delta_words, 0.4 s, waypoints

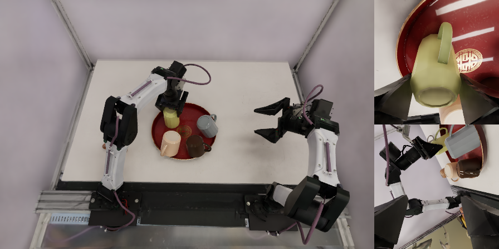R 262 707 428, -70 45 56, 17 87 -47, 86. L -72 851 563, 6 98 19, 96 -1 -29, 68. Camera 939, 0 86 50, 100 0 0

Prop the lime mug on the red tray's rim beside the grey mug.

R right 0 tipaway 0 open 1 L right 34 up 47 away 7 tipaway 7 tipright 3 close 27
